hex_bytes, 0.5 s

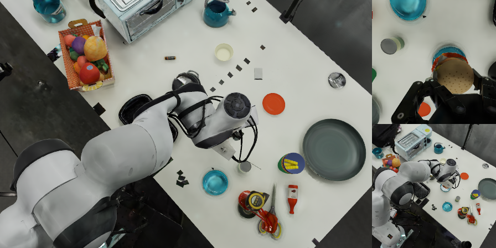R 129 1032 225, 0 100 4, -81 -2 59, 64. Camera 1179, 0 97 23, 100 0 0

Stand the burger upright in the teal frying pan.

74686EA7E8007FF810B97
